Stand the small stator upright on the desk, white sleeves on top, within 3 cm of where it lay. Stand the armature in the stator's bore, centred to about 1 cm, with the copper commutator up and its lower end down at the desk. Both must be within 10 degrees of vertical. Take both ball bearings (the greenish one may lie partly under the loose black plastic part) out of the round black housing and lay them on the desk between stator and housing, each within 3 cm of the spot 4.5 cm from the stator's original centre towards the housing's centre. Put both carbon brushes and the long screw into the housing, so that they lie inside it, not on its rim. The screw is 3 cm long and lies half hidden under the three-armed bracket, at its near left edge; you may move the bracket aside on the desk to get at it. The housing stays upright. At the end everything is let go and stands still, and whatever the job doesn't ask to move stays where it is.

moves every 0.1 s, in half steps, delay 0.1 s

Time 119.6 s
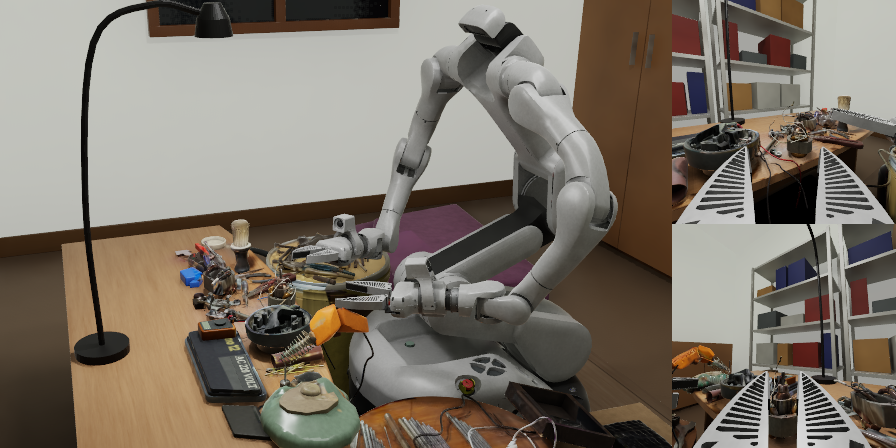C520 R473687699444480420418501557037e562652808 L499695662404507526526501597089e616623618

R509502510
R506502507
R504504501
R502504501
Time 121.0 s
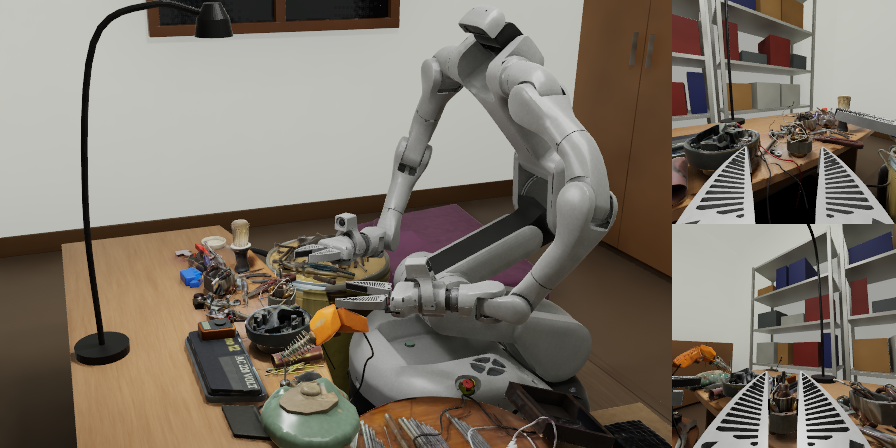C520 R474687701444481419418500557037e563652810 L499695662404507526526501597089e616623618

hold
hold
hold
hold
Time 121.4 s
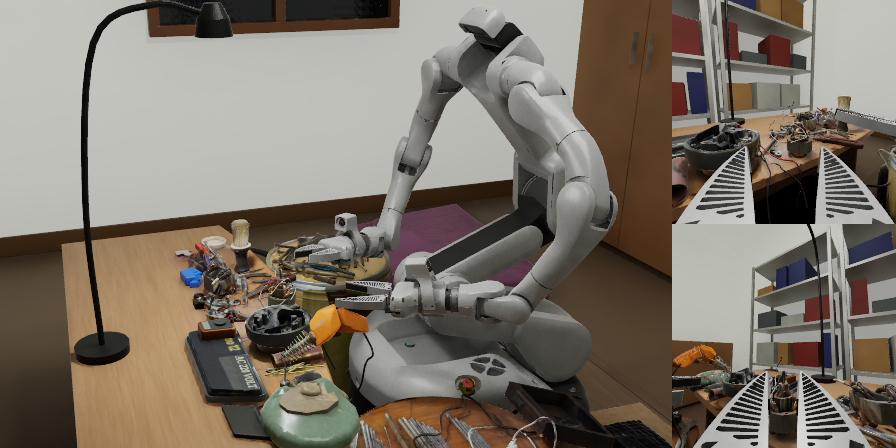C520 R474687701444481419418500557037e563652809 L499695662404507526526501597089e616623618

hold
hold
hold
hold
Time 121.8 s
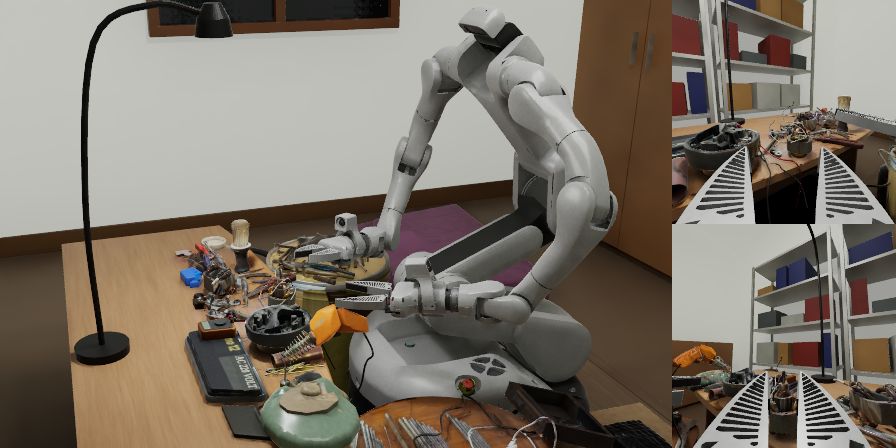C520 R474687701444481419418500557037e563652809 L499695662404507526526501597089e616623618

done
